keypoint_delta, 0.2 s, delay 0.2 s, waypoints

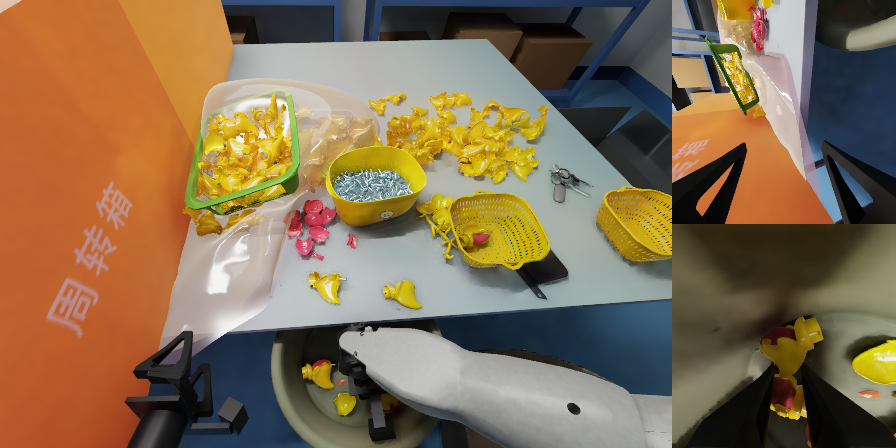R 106 683 44, 32 93 -18, -94 30 -13, 32. L -224 476 72, -1 38 92, 1 92 -38, 89. Camera 520, 1 82 57, 100 -1 0

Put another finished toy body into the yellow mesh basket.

R499501499469509495529490503 L498503499
